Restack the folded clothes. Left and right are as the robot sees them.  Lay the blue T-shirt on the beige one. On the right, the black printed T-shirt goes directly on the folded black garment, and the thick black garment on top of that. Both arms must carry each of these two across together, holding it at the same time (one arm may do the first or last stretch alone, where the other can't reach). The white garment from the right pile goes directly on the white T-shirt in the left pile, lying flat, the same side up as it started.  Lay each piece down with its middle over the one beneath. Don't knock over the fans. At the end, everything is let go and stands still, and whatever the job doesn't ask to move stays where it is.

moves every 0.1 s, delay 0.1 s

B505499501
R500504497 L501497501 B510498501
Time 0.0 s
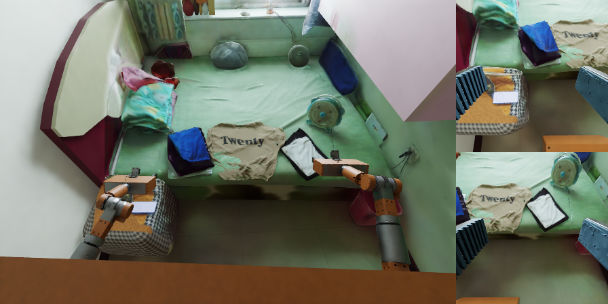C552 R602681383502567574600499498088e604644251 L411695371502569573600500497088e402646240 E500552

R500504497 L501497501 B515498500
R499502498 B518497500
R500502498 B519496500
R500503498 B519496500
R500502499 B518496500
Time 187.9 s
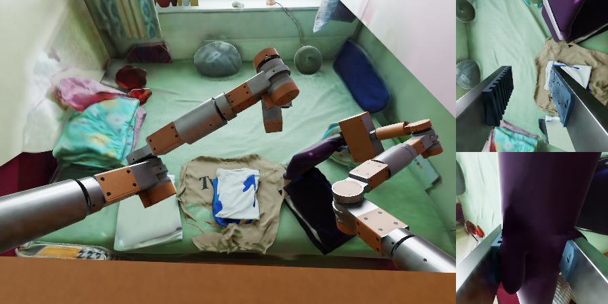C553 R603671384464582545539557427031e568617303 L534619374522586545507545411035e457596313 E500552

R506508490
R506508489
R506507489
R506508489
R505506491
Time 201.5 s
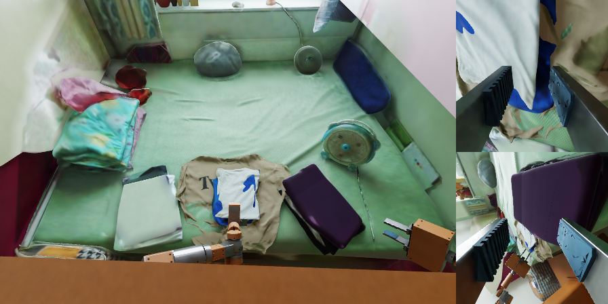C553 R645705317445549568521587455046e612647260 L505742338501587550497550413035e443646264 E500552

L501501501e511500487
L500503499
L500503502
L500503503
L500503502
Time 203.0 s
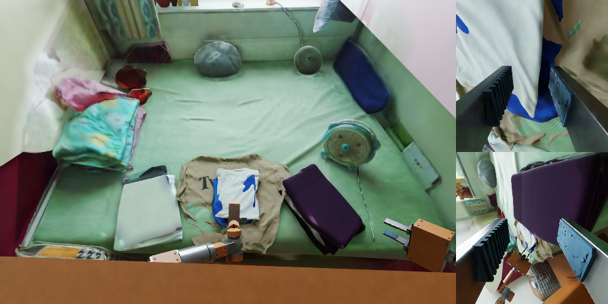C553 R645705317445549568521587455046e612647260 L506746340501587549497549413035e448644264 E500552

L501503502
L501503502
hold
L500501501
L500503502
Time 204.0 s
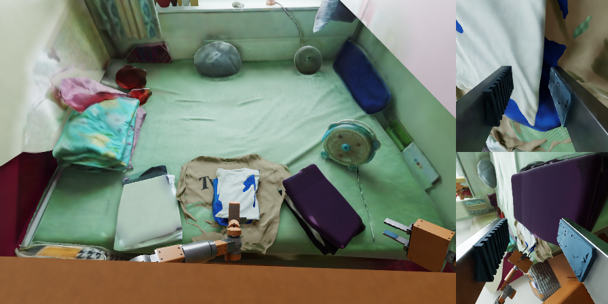C553 R645705317445549568521587455046e612647260 L506749341501587549497549413035e451641268 E500552

L500503501
L500503502
L501503502
L500503502
L500501502
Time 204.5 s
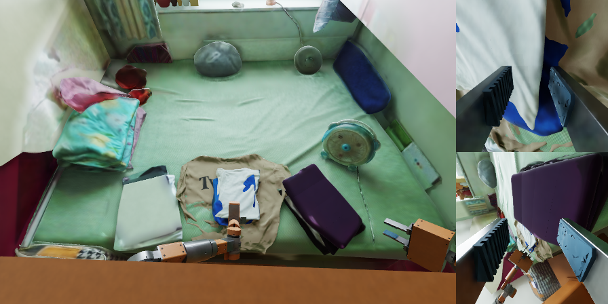C553 R645705317445549568521587455046e612647260 L506750342501587549497549413035e452639270 E500552

L500502501
L501503501
L500503502
L500502503
L500502502
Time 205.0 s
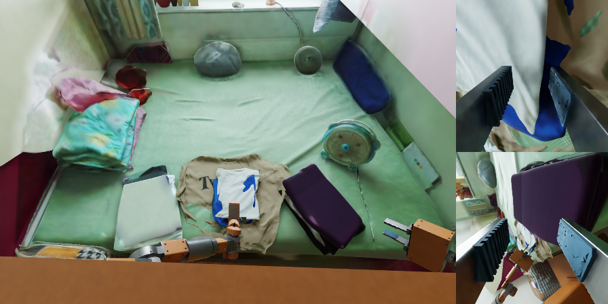C553 R645705317445549568521587455046e612647260 L505752343501587549497549413035e455637273 E500552

L501502502
L501501501
L500500500
L500500500
hold
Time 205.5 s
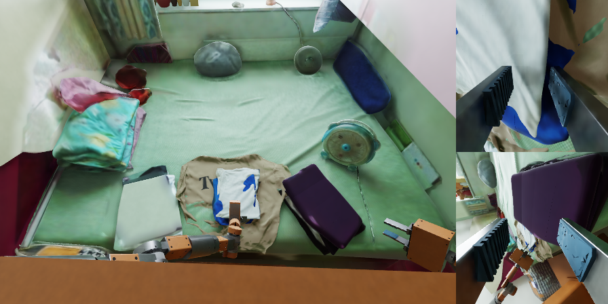C553 R645705317445549568521587455046e612647260 L507751344502587550497550413035e456635274 E500552

hold
hold
L500500500500500500465
L500502501500500500465
L500501501500500500475
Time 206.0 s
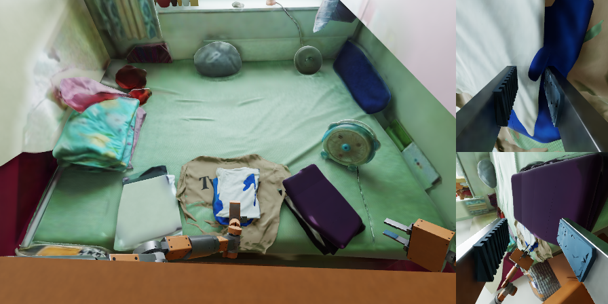C553 R645705317445549568521587455046e612647260 L506752343501587549497549413008e457635274 E500552

L500499502500500500487
hold
hold
hold
hold
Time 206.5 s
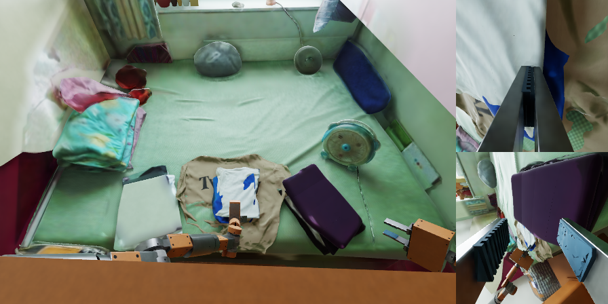C553 R645705317445549568521587455046e612647260 L507752344502587550497550413000e458633276 E500552

hold
L500501500
L500503501
L501503503
L500500500
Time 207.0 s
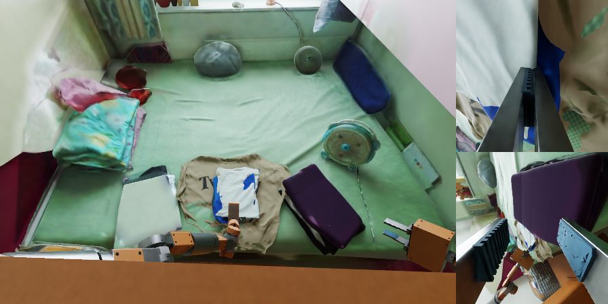C553 R645705317445549568521587455046e612647260 L507752345502587550497550413000e459633276 E500552

L500500500
hold
hold
hold
Le511487508
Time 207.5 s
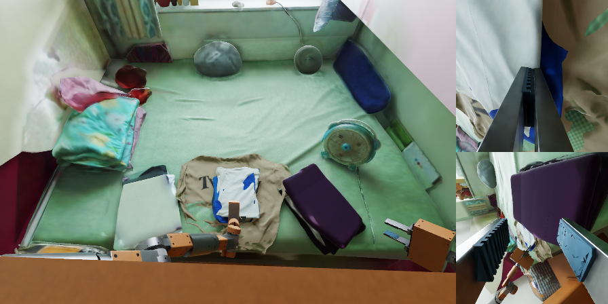C553 R645705317445549568521587455046e612647260 L506752344501587549497549413000e458634276 E500552

Le511487508
Le510487508
Le510487508
Le510487508
L500498498500500500514
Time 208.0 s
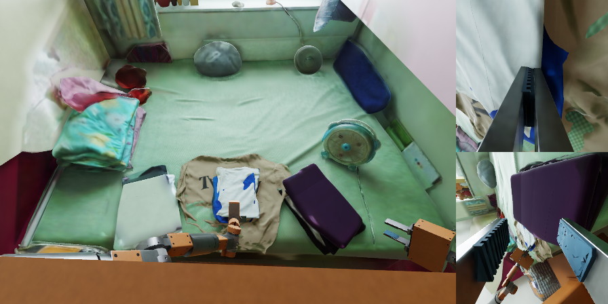C553 R645705317445549568521587455046e612647260 L506752344501587549497549413000e457635274 E500552

L500494496500500500506
L500493496500500500510
L498496493499500500508
L500495495500500500522
L499496496500500500516
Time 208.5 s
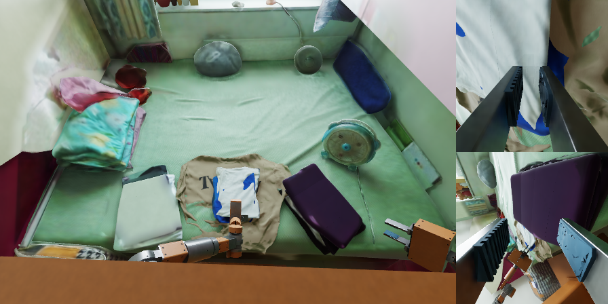C553 R645705316445549568521587455046e612647260 L507747343502587550497550413028e452640269 E500552

L499498497500500500516
L500498498500500500508
hold
hold
hold
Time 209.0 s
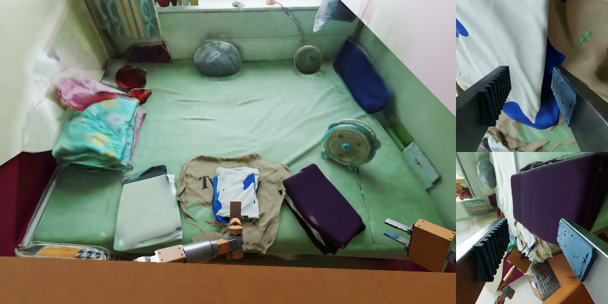C553 R645705316445549568521587455046e612647260 L507746342502587550497550413040e451641267 E500552

hold
L499502500
L499504501
L500504501
L500504500
L500503502
L500503502
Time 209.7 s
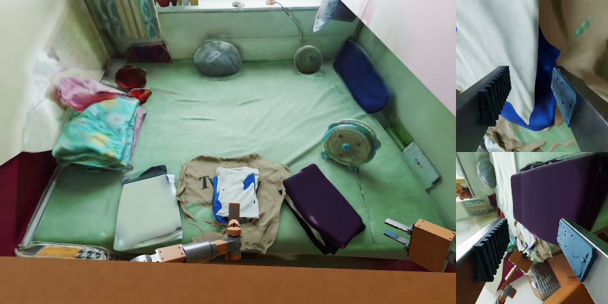C553 R645705316445549568521587455046e612647260 L505749341501587549497549413040e451641268 E500552

L500503502
L500503501
L500502501
L500502502
L500503502
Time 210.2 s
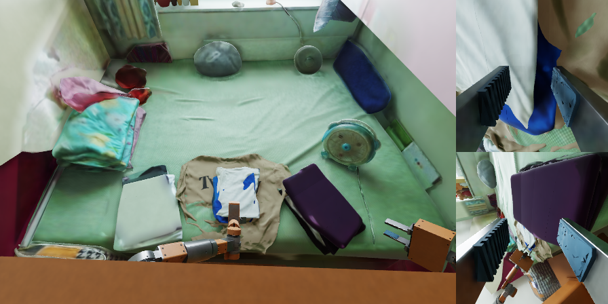C553 R645705316445549568521587455046e612647260 L505751342501587549497549413040e453639270 E500552

L500503502
L500503501
L500503501
L500503502
L500502502
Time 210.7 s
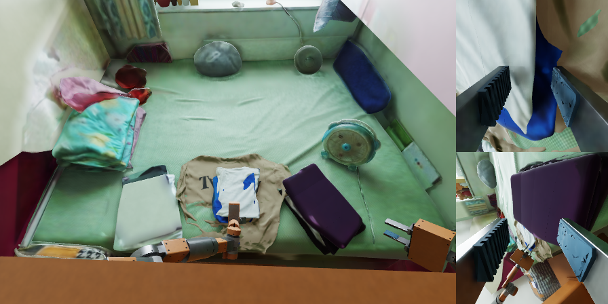C553 R645705316445549568521587455046e612647260 L505752343501587549497549413040e455636273 E500552

L500502502
L500500500
L500500500
L501502498
L499502500
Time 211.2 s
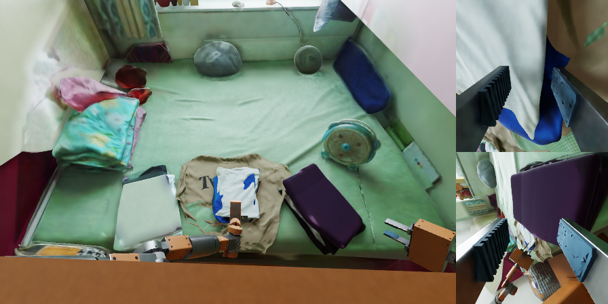C553 R645705316445549568521587455046e612647260 L507751344502587550496550413040e457635274 E500552

hold
hold
hold
hold
hold
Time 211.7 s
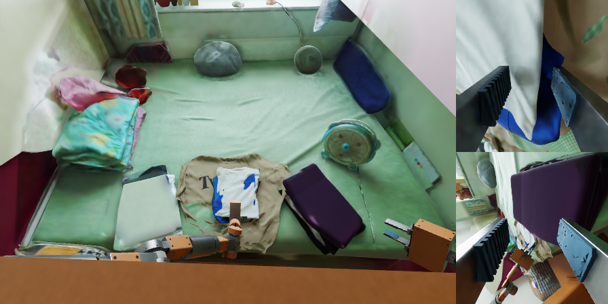C553 R645705316445549568521587455046e612647260 L507752343502587550496550413040e457635274 E500552

L500500500500500500461
L500500500500500500461
L500500500500500500471
L500500500500500500483
L500501500500500500492
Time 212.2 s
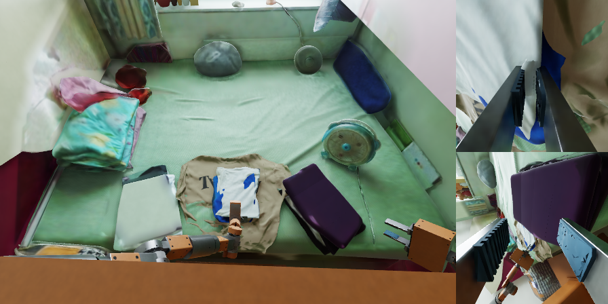C553 R645705316445549568521587455046e612647260 L507751344502587550497550413009e457635274 E500552

L499501500500500500492
L500499500500500500492
hold
L500502501
L500504502
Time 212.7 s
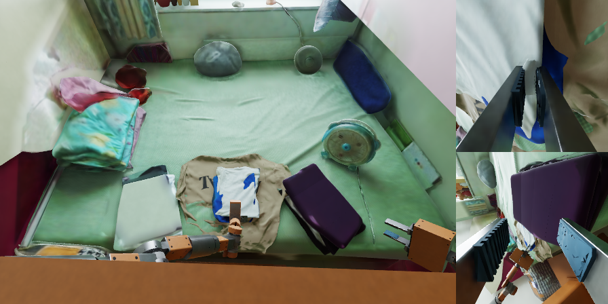C553 R645705316445549568521587455046e612647260 L506752343502587549496549413009e457635274 E500552

L500503502e498503497
L500500500
L500500500500500500492
L501498502
L501499502
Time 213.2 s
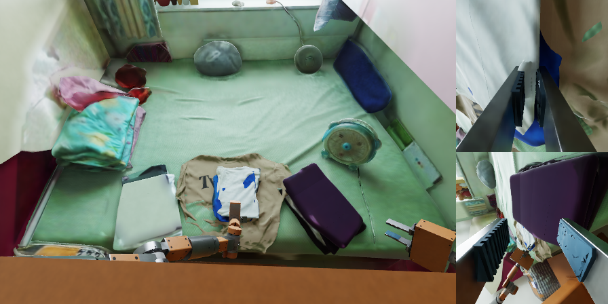C553 R647702316446549568521586454046e613645261 L508750345502587550495550413009e458633276 E500552

hold
Le505492506
Le504492505
hold
hold
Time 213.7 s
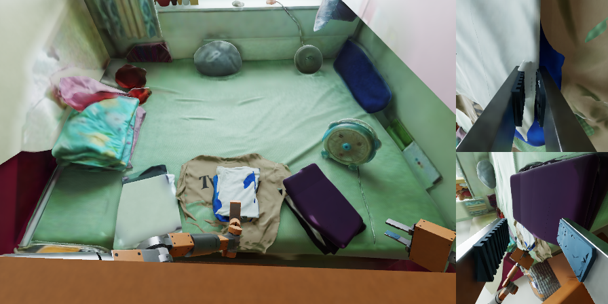C553 R646704316445549568521587454046e612647260 L507751344502587550497550413009e459633276 E500552

hold
hold
hold
hold
hold
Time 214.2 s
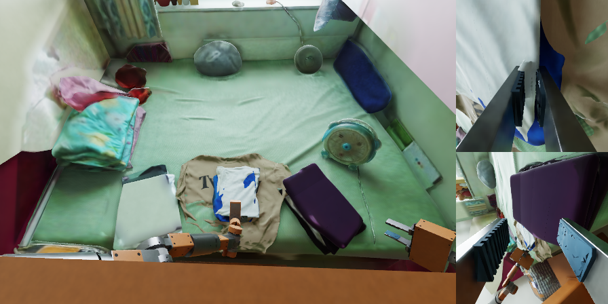C553 R646704316445549568521587454046e612647260 L507752344501587550496550413009e457635274 E500552

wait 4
L500496500
L500492501
L499484502
L498478503499499499492
L499470508498499499492
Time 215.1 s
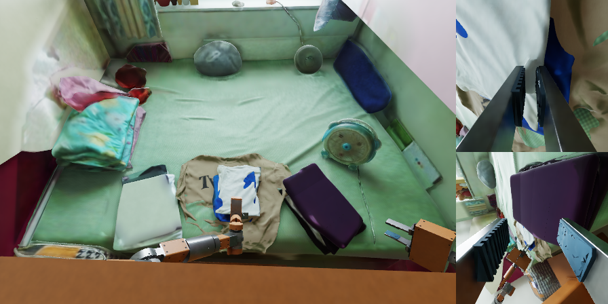C553 R646704316445549568521587454046e612647260 L508744347502587550496550414009e453639270 E500552

L500465512
L501461518
L501459521499499500492e492499512
L501460524e493495520
L501459529
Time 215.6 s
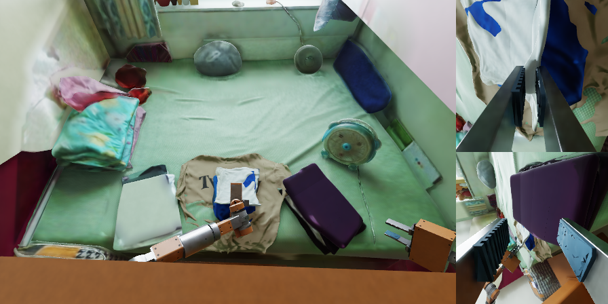C553 R646704316445549568521587454046e612647260 L507725355501588547498547412009e450640270 E500552

L500461530500501499492
L500462531
L500463533
L501464534e501480533
L501465535500500500492e501476536
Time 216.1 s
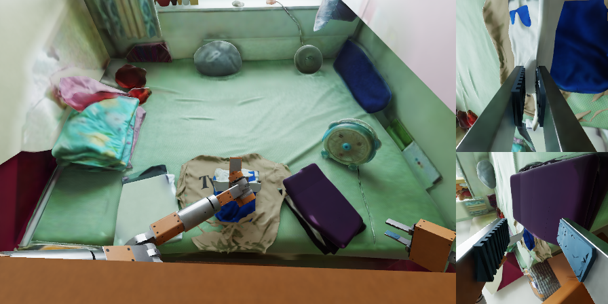C553 R646704316445549568521587454046e612647260 L507706370502589546497546411009e451634281 E500552

L500465538
L500467538
L501467539
L501467540
L501467540e506456535
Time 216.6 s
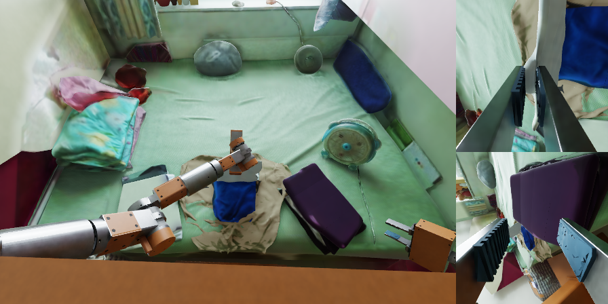C553 R646704316445549568521587454046e612647260 L508689392502589545497545411009e453618299 E500552

L501464533e503460531
L498462526
L500455517
L500450508
L501452503
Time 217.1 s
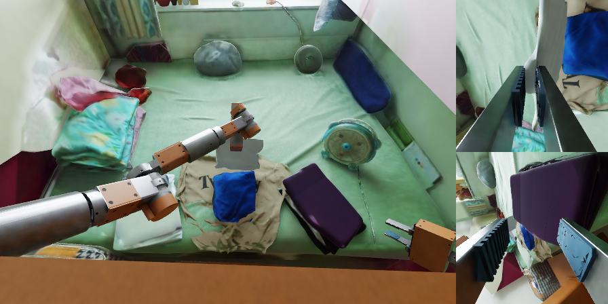C553 R646704316445549568521587454046e612647260 L509667401501589546497546411009e454605309 E500552

L501453502
L501467501e494488511
L501477502e493489510
L498489502
L500496501
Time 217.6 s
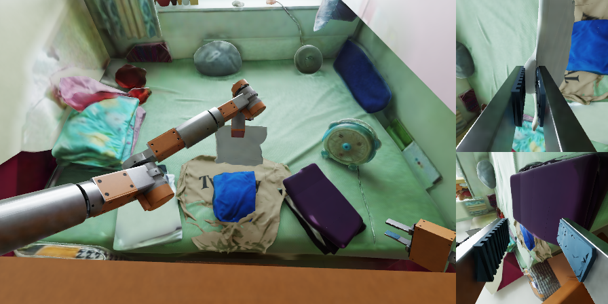C553 R646704316445549568521587454046e612647260 L509654401502589546497546411009e453602312 E500552

hold
hold
hold
hold
hold
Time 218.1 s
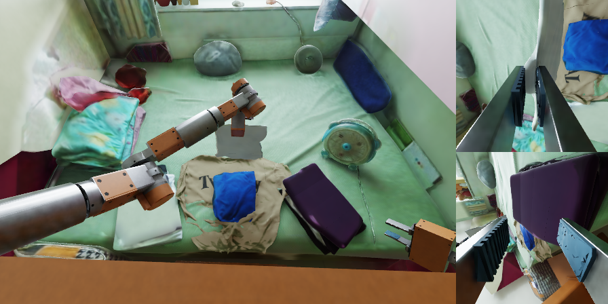C553 R646704316445549568521587454046e612647260 L509654401502589546497546411009e453601312 E500552

hold
hold
hold
hold
hold
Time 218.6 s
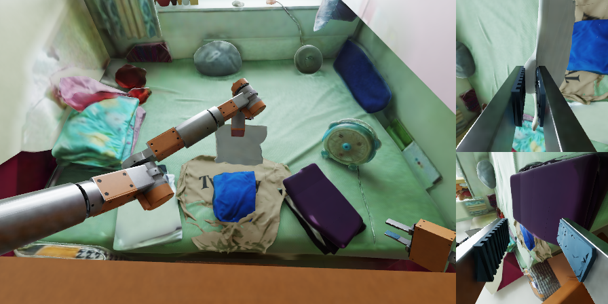C553 R646704316445549568521587454046e612647260 L509654401502589546497546411009e453601312 E500552

hold
hold
hold
hold
hold
